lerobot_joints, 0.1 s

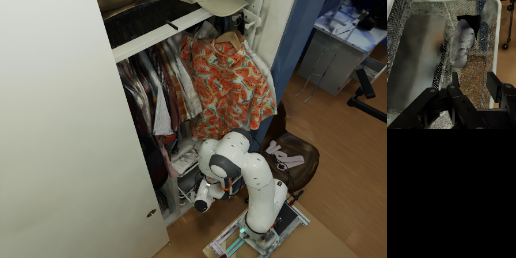R joints 16 28 3 -154 -103 137 25, 328 5 -71, 33 -55 -77, -94 -21 -25, 41. Camera -71 483 1409, 45 -37 -81, -64 -77 0
{"j1.pos": 15.5, "j2.pos": 27.5, "j3.pos": 3.2, "j4.pos": -154.0, "j5.pos": -102.9, "j6.pos": 137.4, "j7.pos": 24.7, "grip.pos": 47}

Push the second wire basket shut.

{"j1.pos": 16.2, "j2.pos": 36.1, "j3.pos": 4.3, "j4.pos": -150.3, "j5.pos": -106.0, "j6.pos": 135.8, "j7.pos": 35.2, "grip.pos": 40}
